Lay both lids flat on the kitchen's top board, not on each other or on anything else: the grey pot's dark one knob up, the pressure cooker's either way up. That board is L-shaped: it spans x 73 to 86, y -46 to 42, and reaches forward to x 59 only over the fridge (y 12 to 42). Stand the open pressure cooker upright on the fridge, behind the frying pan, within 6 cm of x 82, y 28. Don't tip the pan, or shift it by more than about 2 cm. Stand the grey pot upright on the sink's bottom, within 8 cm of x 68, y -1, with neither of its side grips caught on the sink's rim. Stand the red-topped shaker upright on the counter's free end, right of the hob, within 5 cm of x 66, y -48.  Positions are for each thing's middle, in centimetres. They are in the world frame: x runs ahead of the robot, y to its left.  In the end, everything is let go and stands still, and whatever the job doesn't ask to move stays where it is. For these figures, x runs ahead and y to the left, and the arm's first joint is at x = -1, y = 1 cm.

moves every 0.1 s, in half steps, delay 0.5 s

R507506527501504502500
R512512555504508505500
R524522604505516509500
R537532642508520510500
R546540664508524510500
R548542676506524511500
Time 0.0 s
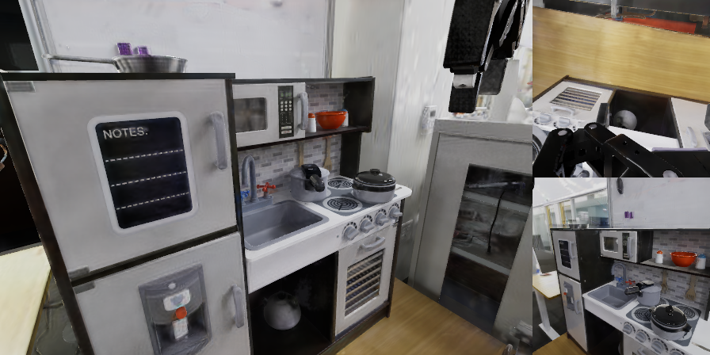C518 R556511326509599514423516438088e620435220

R545544681506524511500
R545544685507524508500
R545548687509524508500
R545550687508524506500
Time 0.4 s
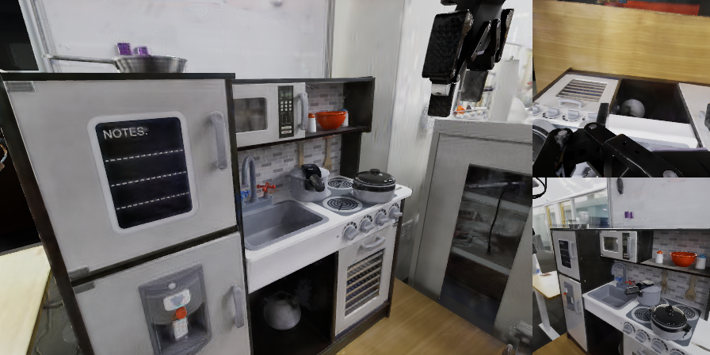C518 R559514338504598517418513445088e615431225

R545554687509524508500
R543556686511524507500
R540560685511524509500
R538562685511524509500
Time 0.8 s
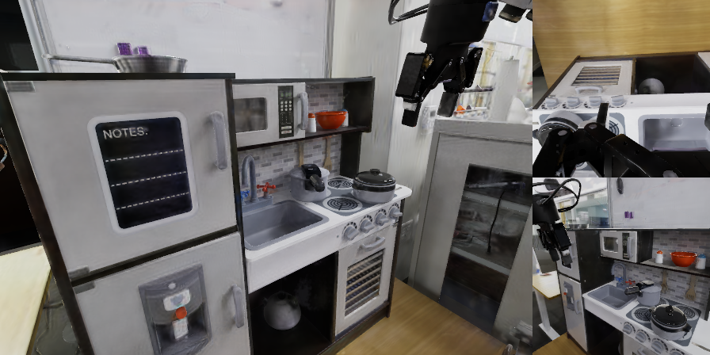C518 R565520362499598522410508457088e605421242

R540566685511524509500
R541566687513524508500
R540568683513524506500
R541570680513522506500
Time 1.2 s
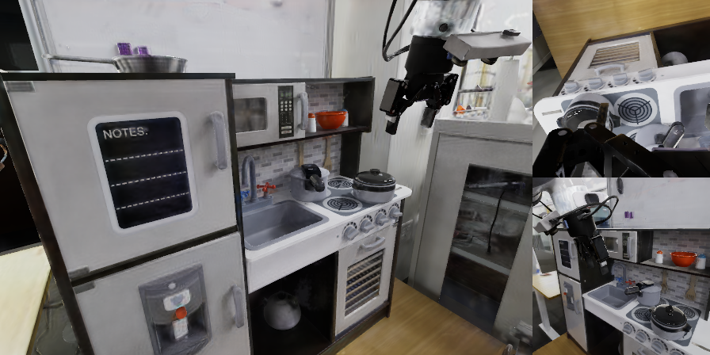C518 R571528387497596528405506469088e597417265

R533560658512518504500
R528550634512514504500
R513530590508508504500
R504512558505504503500
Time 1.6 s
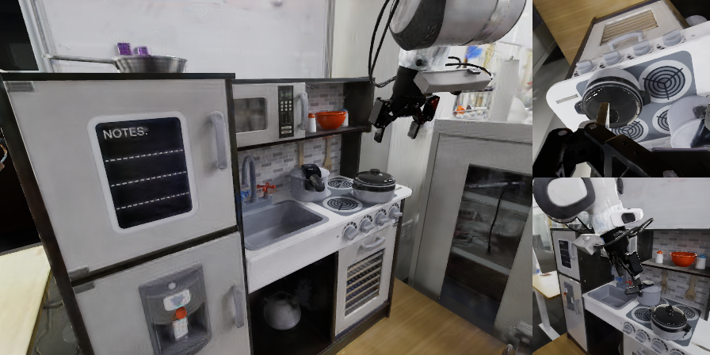C518 R576537411496594534402502483088e589420288

R501496534
R498488520
R498488513
R499490511
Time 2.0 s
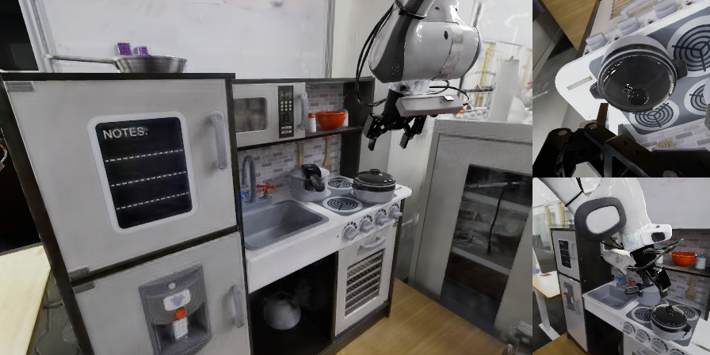C518 R582546430498592538400501493088e584428306

R501494508
R501496504
hold
hold
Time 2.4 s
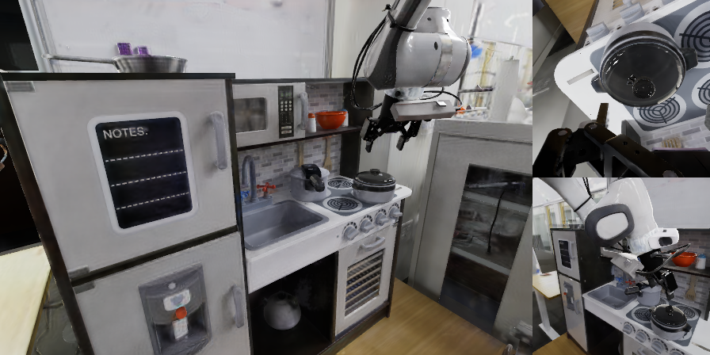C518 R582548435499592539400501494088e583431310

hold
hold
R498528513500500500482
R499554528500500500482
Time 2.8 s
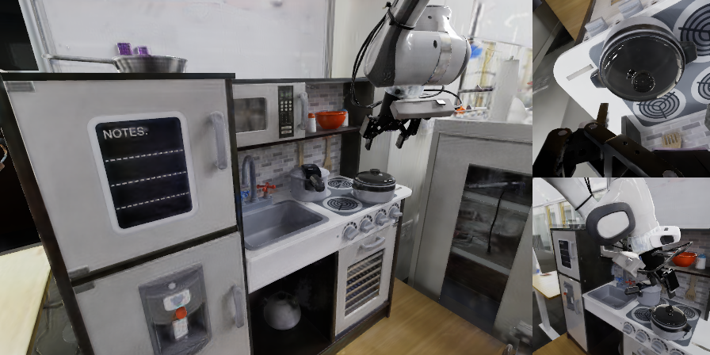C518 R582547436498591540400500495088e583431310

R499578542500500500475
R501594554502500499485
R501592554501500497492
R502584552
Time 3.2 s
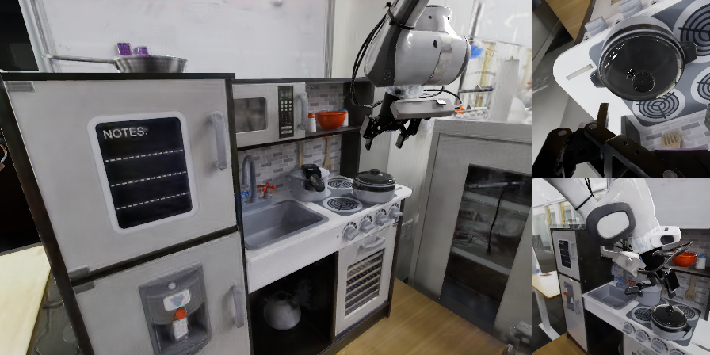C518 R582547436498591540400500494087e583432311

R501554540
R499526528
R498506520
R497496511
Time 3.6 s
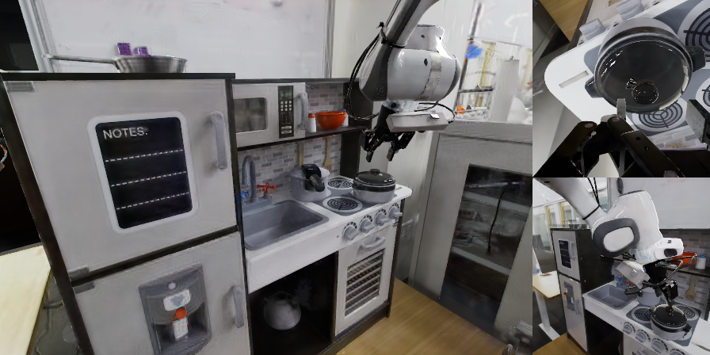C518 R582557440497592539400499494060e583437317

R498494507
R499496504
R501498502502500499460
R501500502502500499460
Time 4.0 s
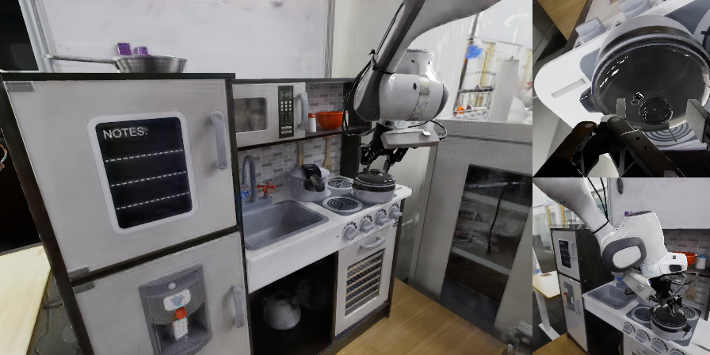C518 R582566444498592539400500494060e582443324

R500500500502500499460
R499502498500500500460
R499502498500500500462
R501502497500500500469
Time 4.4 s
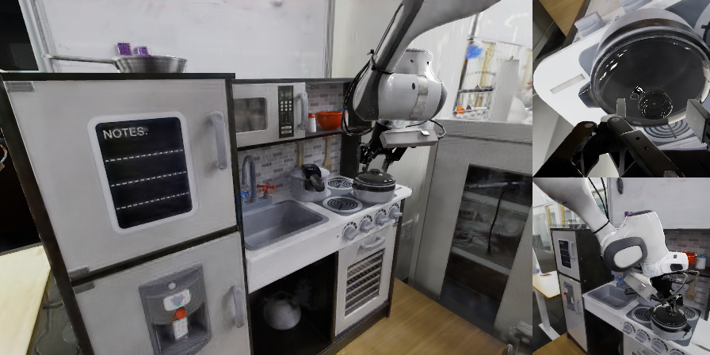C518 R582565445498592540400500494059e582444325

R501502497500500500470
R501502497500500500470
R501502496
R501502496
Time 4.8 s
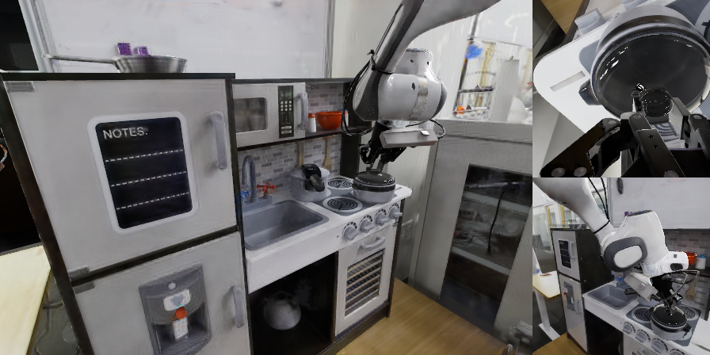C518 R582565446498591540400500494030e582444325

R501502496
R501502496
R501502496
R501502496
R501502496
R501502496
R501502496
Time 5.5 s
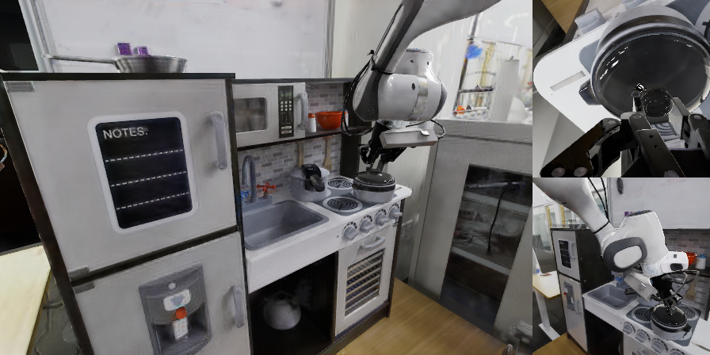C518 R582565446498591541400500494030e582444324

R501502496
R501502496
R499502496
R499476496
R499448496
R492404490
R487360487498498501490
R480326477498496501490
R477308468499494498490
R474306460499494498490
R475312456499494496490
R477318455
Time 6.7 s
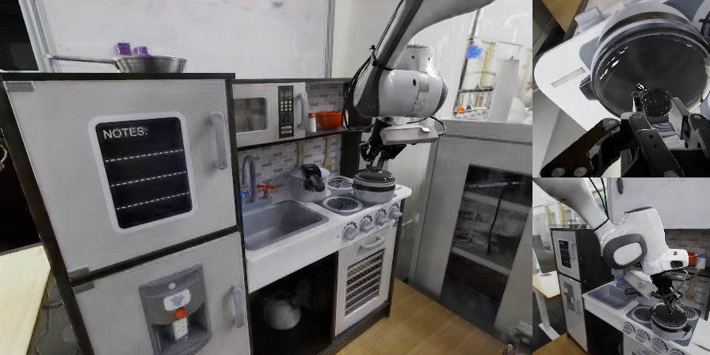C518 R581561446497591541400500494030e582441322

R479322456497496497490
R477322461499496496490
R477320468
R465322482499496496490
